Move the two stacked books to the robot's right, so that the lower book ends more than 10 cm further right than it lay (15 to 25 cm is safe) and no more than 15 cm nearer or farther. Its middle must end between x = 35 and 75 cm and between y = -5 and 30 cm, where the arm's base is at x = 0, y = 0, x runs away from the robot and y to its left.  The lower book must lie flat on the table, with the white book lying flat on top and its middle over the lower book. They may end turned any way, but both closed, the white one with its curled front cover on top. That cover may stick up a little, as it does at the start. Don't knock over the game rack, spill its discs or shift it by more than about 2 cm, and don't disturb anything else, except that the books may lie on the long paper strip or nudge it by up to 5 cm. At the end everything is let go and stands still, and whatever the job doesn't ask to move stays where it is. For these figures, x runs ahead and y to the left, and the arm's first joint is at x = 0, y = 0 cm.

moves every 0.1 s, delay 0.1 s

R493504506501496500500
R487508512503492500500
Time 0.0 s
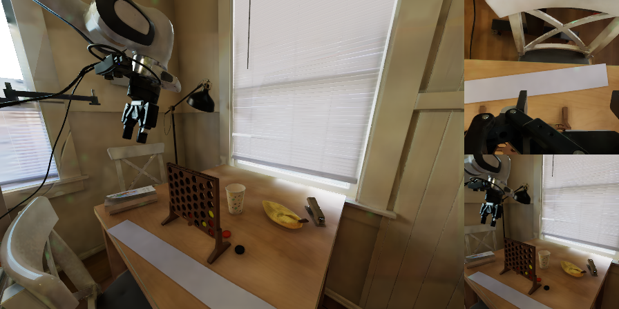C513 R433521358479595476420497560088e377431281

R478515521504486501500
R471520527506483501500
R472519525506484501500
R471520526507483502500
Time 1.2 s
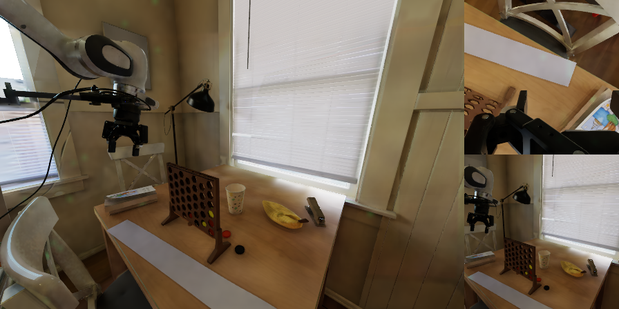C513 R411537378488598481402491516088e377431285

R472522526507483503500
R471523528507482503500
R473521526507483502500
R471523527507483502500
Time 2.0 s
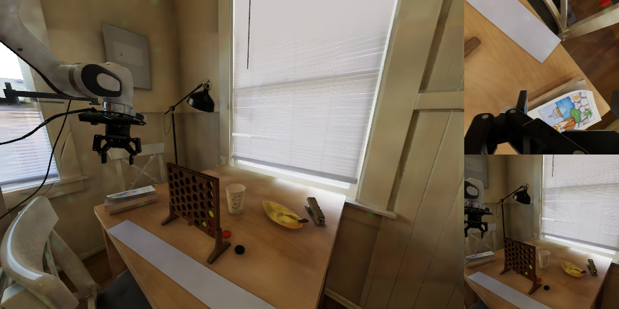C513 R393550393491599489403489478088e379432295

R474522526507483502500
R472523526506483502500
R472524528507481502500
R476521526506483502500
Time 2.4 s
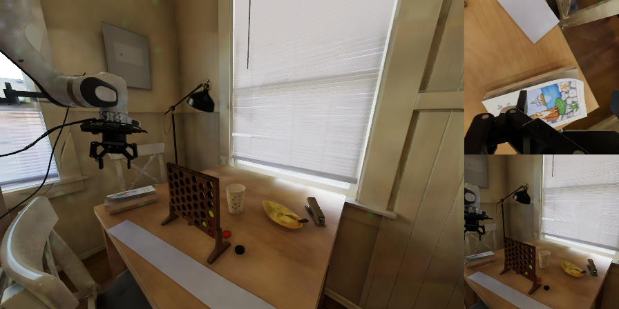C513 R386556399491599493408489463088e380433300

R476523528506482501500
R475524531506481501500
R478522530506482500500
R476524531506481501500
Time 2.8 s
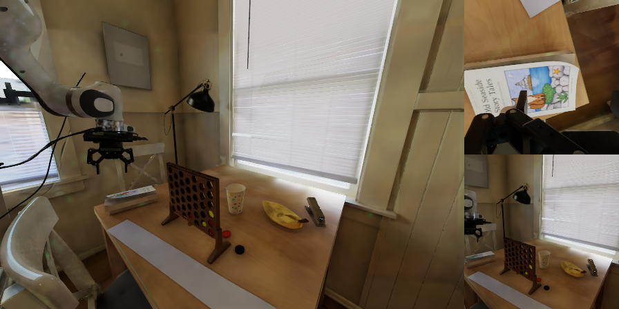C513 R377563405490599497416490447088e382435306

R475525533507480501500
R478523531506482500500
R477524531506482500500
R478523530506482500500
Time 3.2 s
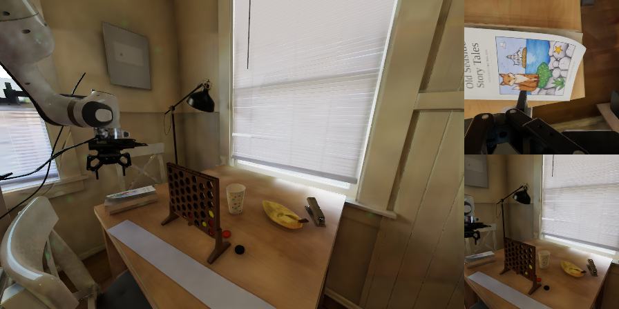C513 R370571412490599500426493433088e383439314

R479521529506483501500
R484516525505486501500
R487514522505488501500
R490511520504490500500
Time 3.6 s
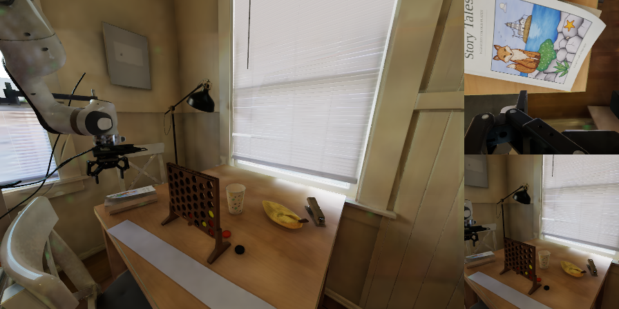C513 R363577418488599503437495422088e385442321

R491509518504491500500
R491508517504492500500
R492507515504493500500
R493506514503493500500
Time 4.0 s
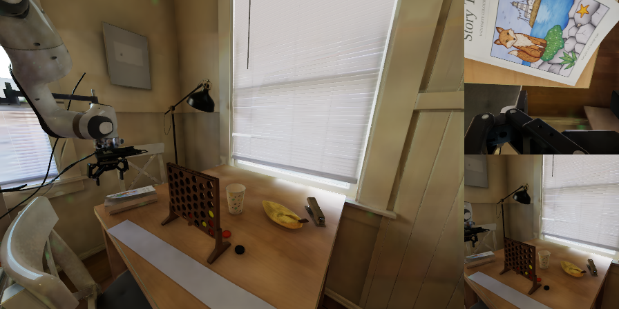C513 R360580421488599505443497418088e385445325

R494505513503494500500
R494505514503494500500
R495504513503494500500
R496503511503495500500
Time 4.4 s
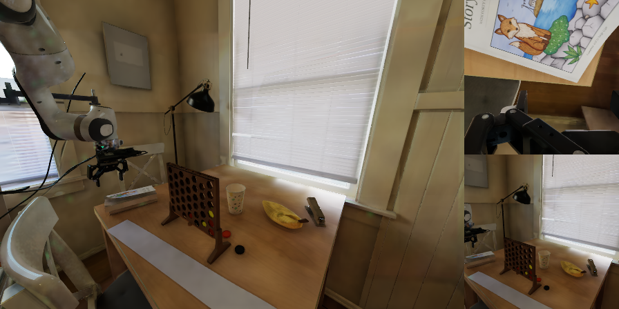C513 R359582422487599505446497416088e386446327

R498501509503497499500
R499500508502497499500
R499499507
R500499507
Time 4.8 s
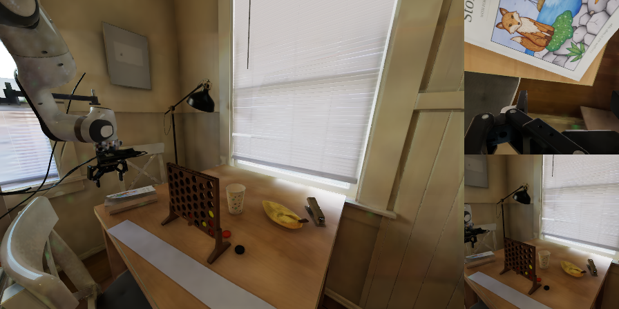C513 R358582424487599506449498414088e386447328

R500500506
R500500504
R500501502
hold
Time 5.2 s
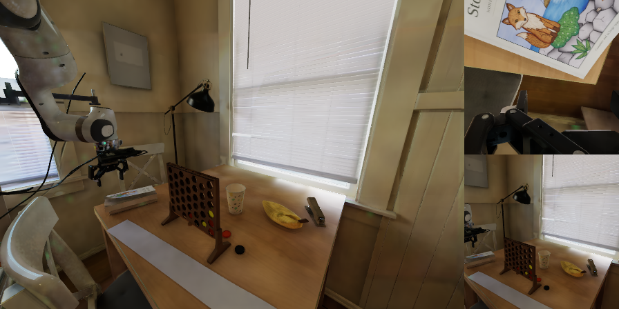C513 R358582425488599506450499414088e386447329

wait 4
R495507498
R490516496500500499500
R489530495500500496500
R490542495500501494500
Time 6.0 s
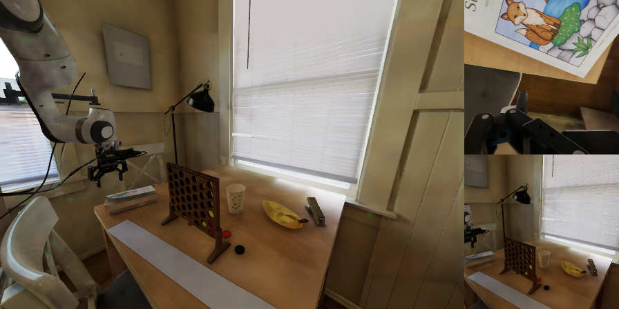C513 R356585425488599507452500412088e385449331

R494539496500502494500
R497541497501502492500
R501541500501503490500
R505535502501503491500
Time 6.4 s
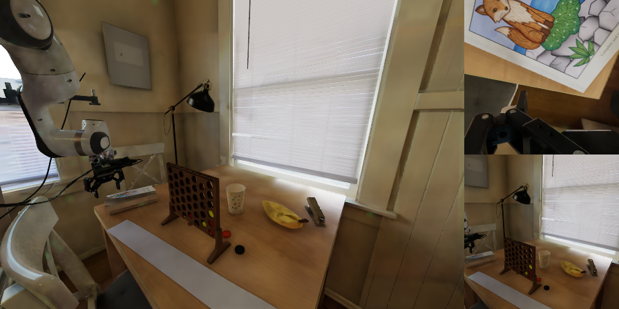C513 R354596423495600507453504412088e382453336

R507530503501503492500
R512518504501504495500
R517509505501504497500
R520502504501504498500
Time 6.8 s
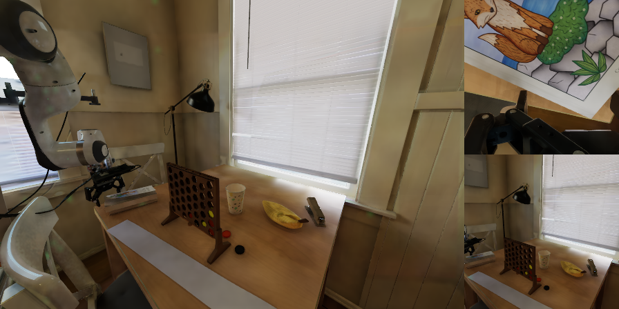C513 R355606423502600507454507412088e378458341

R521498503501503499500
R520497502
R521497501
R522497500
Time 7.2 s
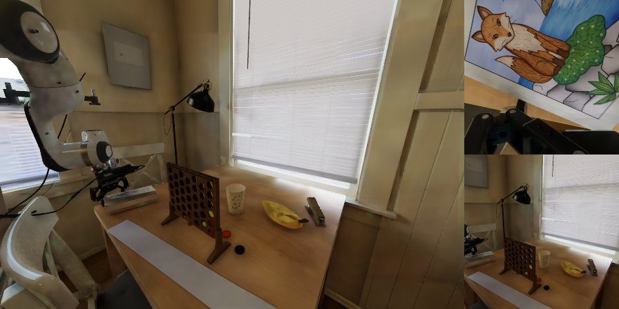C513 R360606424503600508452508413088e380458341

R523497499
R527498498499502499500
R532498496497502498500
R541499494494502496500
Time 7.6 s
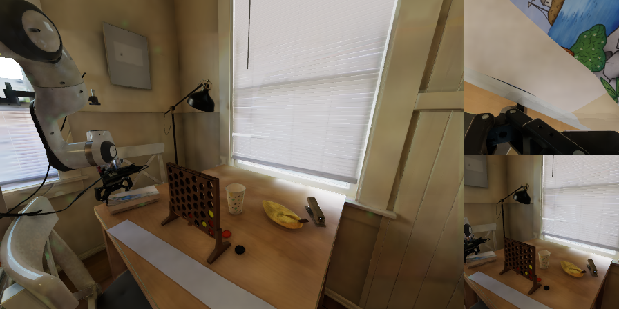C513 R365606425503600508451508413088e382458341

R549499492492502494500
R554499491490503493500
R556499491489503493500
R555499490489503493500
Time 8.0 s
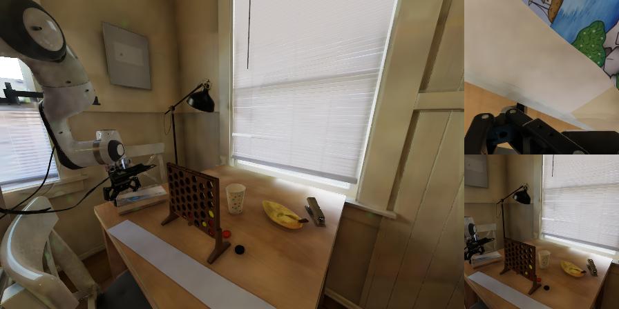C513 R378606423508600501450505413088e385459341

R554500490489503493500
R553501489492503495500
R552501489495503497500
R540501490496503498500
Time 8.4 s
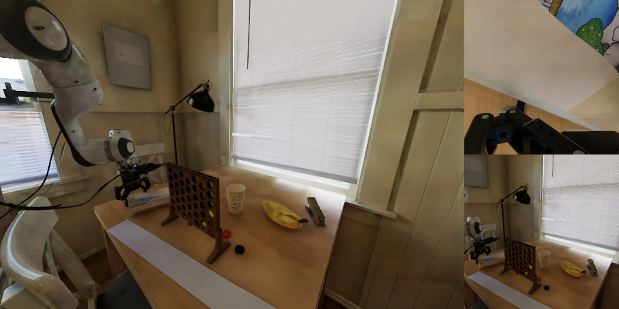C513 R390606422513599494449501414088e387459341

R538501489497502499500
R534500488497502499500
R532500488497502499500
R528500489498502499500
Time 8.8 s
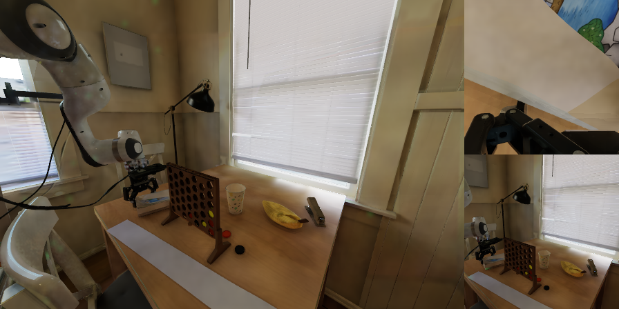C513 R399606420513599493447501415088e391459341

R525499488
R522499489
R520499489
R519499489
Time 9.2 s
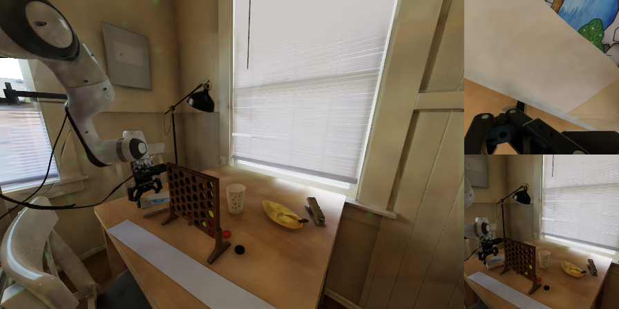C513 R404606420513599492447501415088e392459341

R519499489
R519499489
R519499489
R516499489
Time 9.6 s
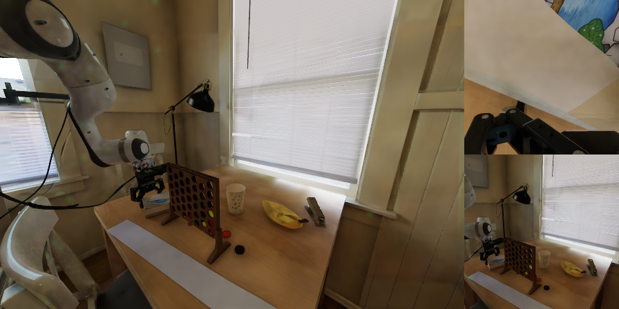C513 R407606419513599492447500415088e394459340

R513499490
R510499490
R508499491
R508499491
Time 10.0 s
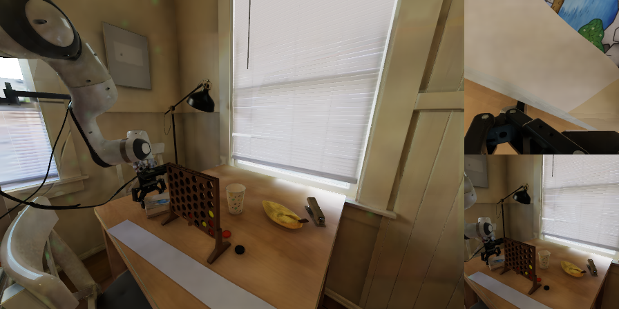C513 R409606419513599492447500415088e394459340

R508499491
R507499491
R506499492
R504499493
R501498495
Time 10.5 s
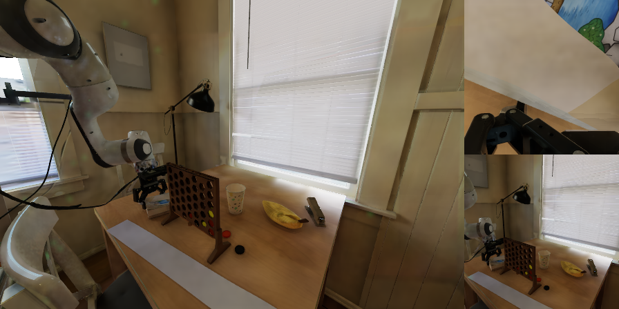C513 R411606417514599491446500416088e395459340

R499498497
R497498499
R497498501
R497498502
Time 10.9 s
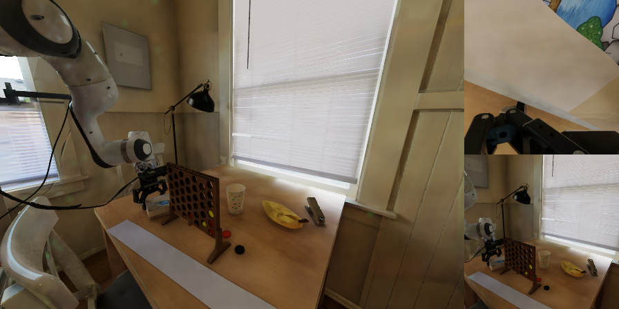C513 R412606416514599491446500416088e395459339

R497498502
R497498502
R497498502
R497499502
R497499502
R498500502
R498501502
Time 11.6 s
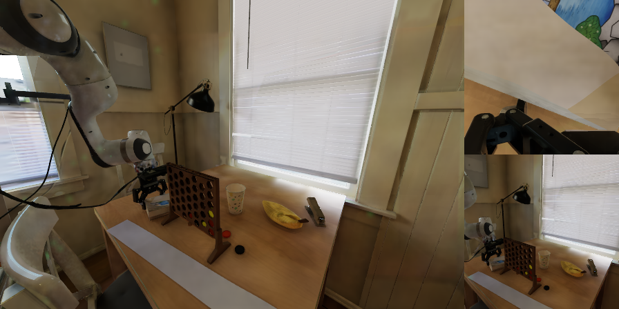C513 R411606416514599491446500416088e395458339

R499501502
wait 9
R491495503
R483490504
R480471504
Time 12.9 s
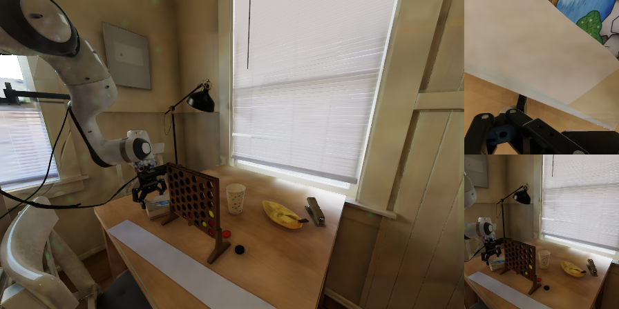C513 R409605417513599492447500415088e394457338

R481452501
R488436498
R494427495
R497436492
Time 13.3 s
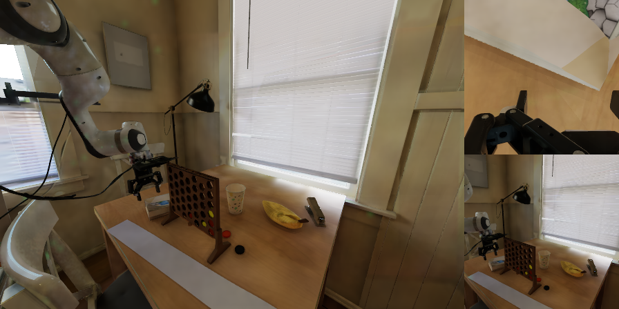C513 R405591420514599493446502416088e392453334

R499448489
R499470487
R499486486497500502500
R499497487497500502500
